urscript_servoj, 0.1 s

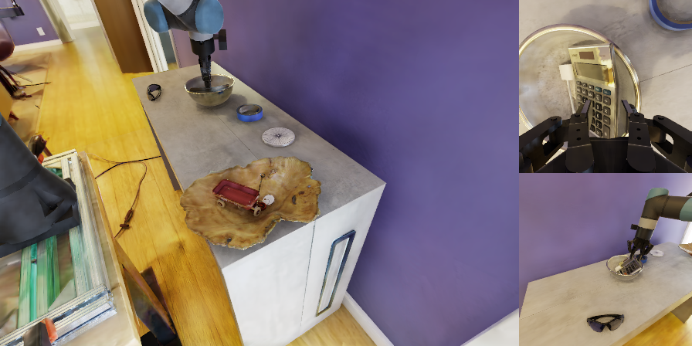R joints -163 -60 104 -140 -79 44, 535 355 109, 3 21 -98, -44 -87 -20, 33. Camera 212 -523 443, 38 65 -65, 84 -54 -5
servoj([-2.8406, -1.0419, 1.8180, -2.4411, -1.3809, 0.7740])
rq_move(155)

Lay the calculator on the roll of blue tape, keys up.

servoj([-2.8336, -1.0045, 1.8221, -2.4798, -1.3861, 0.7855])
rq_move(157)
